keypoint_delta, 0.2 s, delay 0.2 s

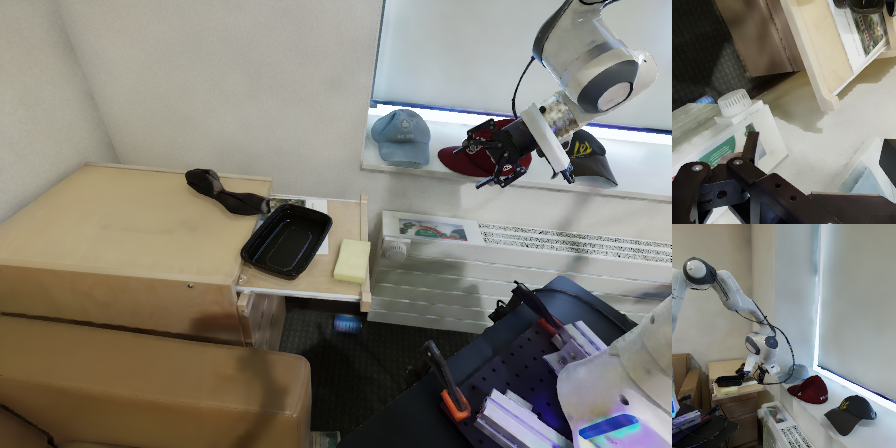R 326 365 661, -67 73 11, -61 -64 47, 86. Camera 506, 4 64 77, 100 -7 0

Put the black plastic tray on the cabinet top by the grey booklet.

R411489536546509485511537434
